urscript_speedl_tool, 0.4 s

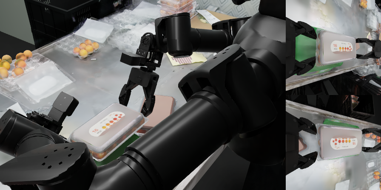R -38 722 834, -30 88 -38, -78 0 62, 69. L -174 717 647, 36 80 48, 81 0 -59, 71. Camera 878, 0 61 80, 100 0 0

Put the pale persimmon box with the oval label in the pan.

speedl(in_tool([0.075, -0.024, 0.119, -0.03, -0.02, 0.05]), a=5) # right
rq_move(64) # right
speedl(in_tool([-0.139, 0.012, -0.024, -0.04, 0.00, 0.04]), a=5) # left
rq_move(60) # left
